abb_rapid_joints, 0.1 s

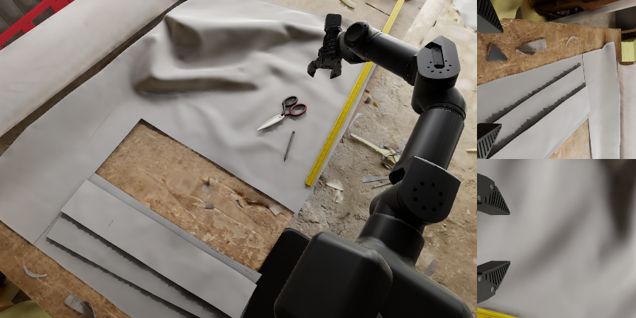R joints -95 -92 113 -67 -146 34 -49, 328 -743 74, 8 -29 -95, -91 -42 5, 63. L joints 30 16 37 -150 15 64 -36, 370 335 127, 78 -23 -59, -26 -97 3, 108. Camera 190 51 1034, 21 -31 -93, -84 -55 0
T_ROB_R: MoveAbsJ [-94.8,-91.7,112.5,-66.8,-145.6,34.1,-48.6], vmax, fine, tool0;
T_ROB_R: g_MoveTo 62.7;
T_ROB_L: MoveAbsJ [30.1,15.6,37.1,-149.7,15.2,63.6,-36.2], vmax, fine, tool0;
T_ROB_L: g_MoveTo 107.8;

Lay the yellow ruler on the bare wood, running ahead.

T_ROB_R: MoveAbsJ [-103.1,-97.2,120.8,-59.8,-146.6,33.0,-46.8], vmax, fine, tool0;
T_ROB_R: g_MoveTo 63.8;
